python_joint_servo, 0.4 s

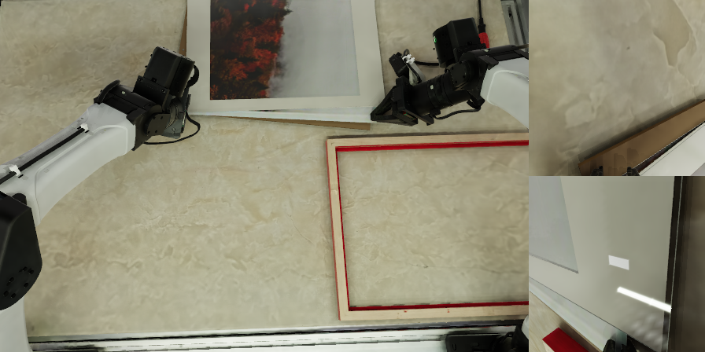R joints 9 134 98 -45 -39 15, 447 -226 18, 2 64 -77, -6 -77 -64, 6. L joints -29 131 96 -28 -15 -101, 485 175 22, 50 1 -87, 84 -26 48, 15. Camera 141 9 758, 25 -1 -97, -4 -100 0
right.servo_j([0.152, 2.337, 1.714, -0.794, -0.682, 0.267])
right.gripper.move(0.006)
left.servo_j([-0.510, 2.283, 1.673, -0.497, -0.258, -1.762])
left.gripper.move(0.015)

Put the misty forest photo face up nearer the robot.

right.servo_j([0.139, 2.340, 1.707, -0.787, -0.701, 0.263])
right.gripper.move(0.001)
left.servo_j([-0.540, 2.083, 1.514, -0.502, -0.278, -1.783])
left.gripper.move(0.034)
